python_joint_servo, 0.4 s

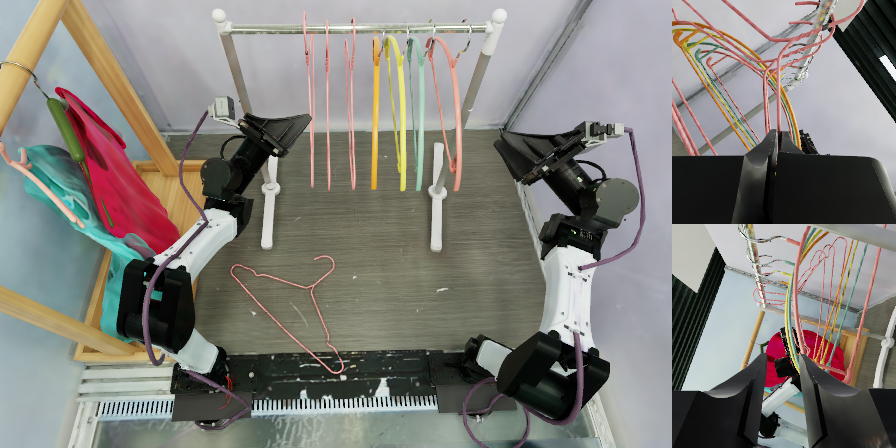R joints -28 70 58 39 -61 101, 336 -291 437, 79 57 22, 31 -7 -95, 31. L joints -17 95 65 63 26 -82, 421 72 412, 61 -63 48, -59 4 81, 3. Camera -86 28 947, 46 -2 -89, -3 -100 1
right.servo_j([-0.491, 1.215, 1.014, 0.680, -1.058, 1.762])
right.gripper.move(0.031)
left.servo_j([-0.295, 1.653, 1.127, 1.095, 0.449, -1.430])
left.gripper.move(0.003)

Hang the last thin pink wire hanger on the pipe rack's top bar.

right.gripper.move(0.032)
left.servo_j([-0.288, 1.652, 1.091, 1.103, 0.448, -1.428])
left.gripper.move(0.000)
